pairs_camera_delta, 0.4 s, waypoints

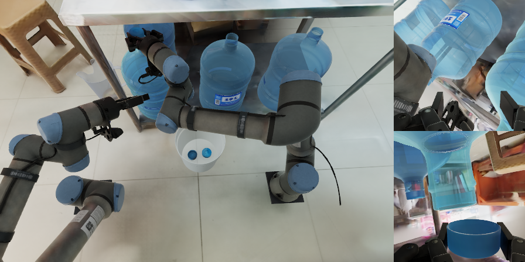R -235 -379 798, -57 -63 52, -82 45 -36, 57. L -202 -123 754, 63 -39 67, -73 -2 68, 67. Camera 1181, 0 -43 -90

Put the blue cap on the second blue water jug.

R: position x=+3 y=-18 z=+13 rotation rx=+6.1 ry=+7.2 rz=+2.3 grip=-17 | L: position x=+0 y=+0 z=+0 grip=+1
